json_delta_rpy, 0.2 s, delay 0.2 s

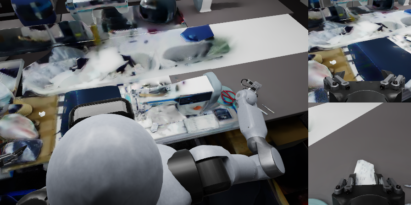R 463 -822 36, 45 -68 -59, -83 -55 0, 44. L 300 451 260, 76 -32 -57, -37 -93 2, 90. Camera -77 -45 951, 55 -12 -83, -22 -98 0

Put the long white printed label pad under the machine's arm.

{"right": {"position": {"x": -32.1, "y": 38.0, "z": 6.8}, "rotation": {"roll": 0.0, "pitch": -0.2, "yaw": 10.0}, "grip": 0.00}}
